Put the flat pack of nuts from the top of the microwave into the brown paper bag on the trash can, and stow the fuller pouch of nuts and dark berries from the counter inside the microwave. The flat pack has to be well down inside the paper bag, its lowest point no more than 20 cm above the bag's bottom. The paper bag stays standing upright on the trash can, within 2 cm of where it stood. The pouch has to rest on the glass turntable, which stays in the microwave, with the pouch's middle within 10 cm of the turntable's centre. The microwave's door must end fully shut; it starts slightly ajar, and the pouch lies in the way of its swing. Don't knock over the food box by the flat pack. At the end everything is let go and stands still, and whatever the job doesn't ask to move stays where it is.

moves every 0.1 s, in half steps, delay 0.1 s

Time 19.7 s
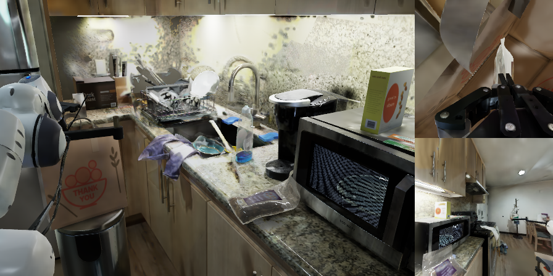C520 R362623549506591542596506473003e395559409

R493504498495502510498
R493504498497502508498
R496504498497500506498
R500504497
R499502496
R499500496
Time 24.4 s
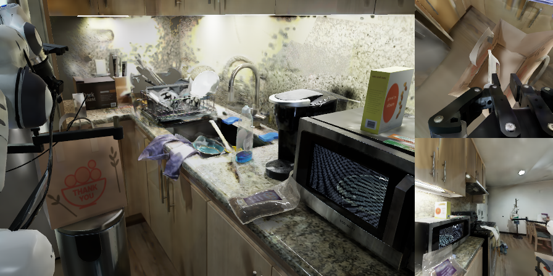C520 R363569539508589544593509464020e396534399

R500502506
R500500506
R500500506
R500500506
R500498506
R500498506
R532494511498506515500
R566490515493514531500
R614472517490526553507
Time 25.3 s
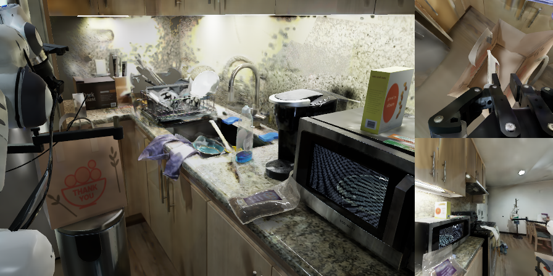C520 R368569540505590543590514460021e402534399

R647452517486532570507
R662436507486536579509
R663428496486536582500
R656434480484534583508
R648442471483532584500
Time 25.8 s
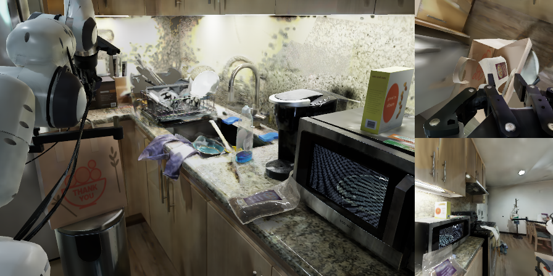C520 R400561542478589539567543440032e418532400

R649456463481532588508
R650468459480532593505
R652480455480534595508
R653488450479536598505
R652494446479540601508
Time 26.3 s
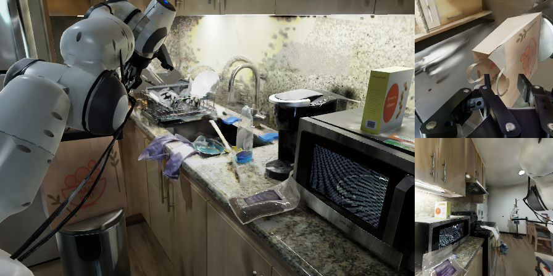C520 R433557535443572540519559422044e440532395

R651496439479542601505
R645498430475546597508
R642498420471550595505
R629502407464554588509
R621506395459556582505
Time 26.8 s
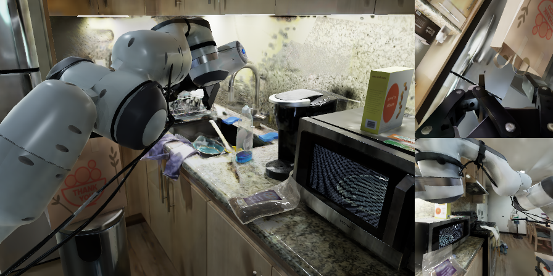C520 R465562524425539554460538417055e458530382

R611512381449560572509e516412379
R602518372441562563505e490402381
R590524359434566553510
R582528350430568546505
R576532344428570537506
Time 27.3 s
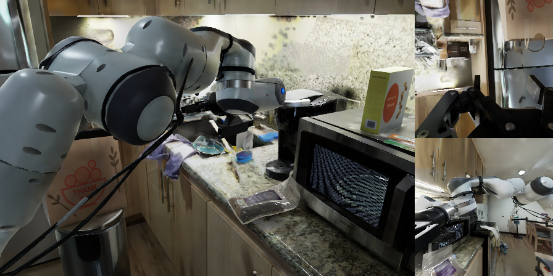C520 R490572499437535569423478441069e460517364

R575532337428572531500
R578530337428574526500
R581530337430574521500
R589538346430572516500
R594544355430570513500
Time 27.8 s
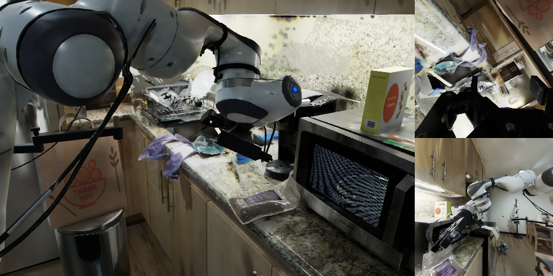C520 R507580472460558571414449493071e450506353

R608554378435568509500
R618564398438564506500
R627578428443558504500
R635590451446554504500
R624592480456542503500
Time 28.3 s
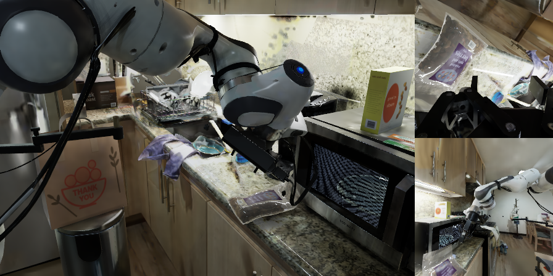C520 R530597448485586549428457554071e448505351

R615590503462534503500
R593570518473522500500
R574550524482514501500
R551522529492508500500
R536504527
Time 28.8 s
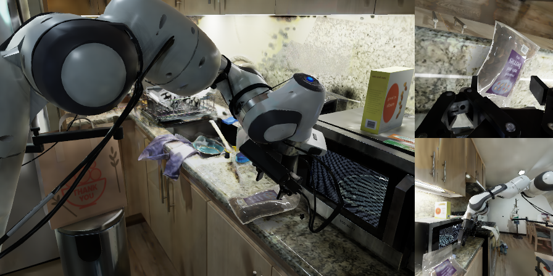C520 R542609446490593537437466570071e456510356

R523492525
R516490523
R513490520
R512492522
R511494517
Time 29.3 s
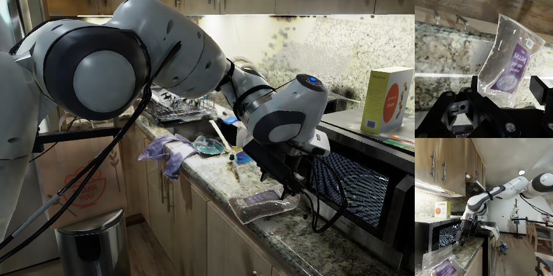C520 R544609447491593537438466571071e458512357

R507498513
R503500506
hold
hold
R496498496
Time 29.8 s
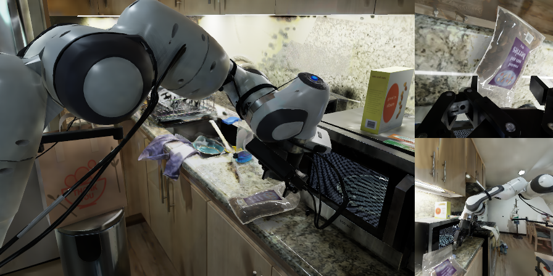C520 R545609449491593537437466570071e460513358

R496498496
R496498496
R497498497
R497498497
R497498497
R497498497
R493524507
R487548518
R482580528
R482602539
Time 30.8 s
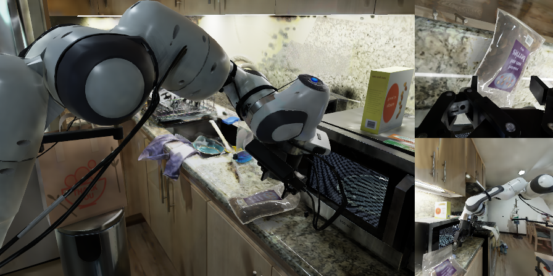C520 R544612450489593536437466570071e461515359

R489600535
R496586525
R502564517
R507548510
R505534509
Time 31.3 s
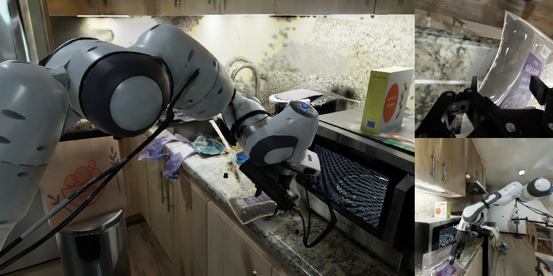C520 R542627453489593535438466571071e464519363

R503526509504500496500
R503518509504500496500
R503512509504500496500
R501510510504500496500
R501508510504500496500
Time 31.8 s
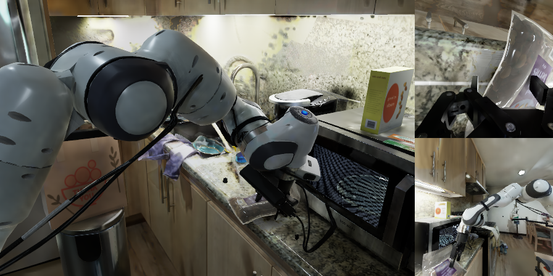C520 R542629453489593534438466571071e465520363

R501508510504500496500
R501508510504500496500
R500508508
R498506507
R498506504
R497504503
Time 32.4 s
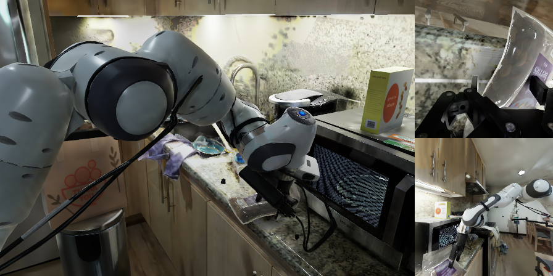C520 R543630454491593536438467571071e465520363

R497504500
hold
hold
hold
hold
